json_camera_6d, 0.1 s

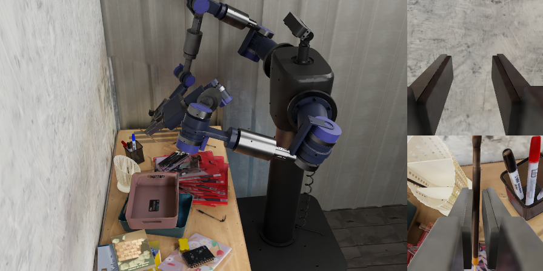R -264 -20 2016, -64 76 13, -16 -29 94, 6. L -209 -22 1704, -78 56 26, 13 56 -82, 28. Camera 1333, 0 -83 -56
{"right": {"position": [-0.264, -0.020, 2.016], "rotation": [-0.754, -0.580, -0.309, -0.162, -0.293, 0.942], "gripper": 0.006}, "left": {"position": [-0.209, -0.022, 1.704], "rotation": [0.609, 0.606, 0.511, 0.128, 0.561, -0.818], "gripper": 0.028}}

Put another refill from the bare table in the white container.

{"right": {"position": [-0.299, 0.019, 1.975], "rotation": [-0.623, -0.634, -0.458, -0.382, -0.265, 0.886], "gripper": 0.000}, "left": {"position": [-0.208, -0.020, 1.707], "rotation": [0.614, 0.607, 0.504, 0.123, 0.557, -0.821], "gripper": 0.027}}
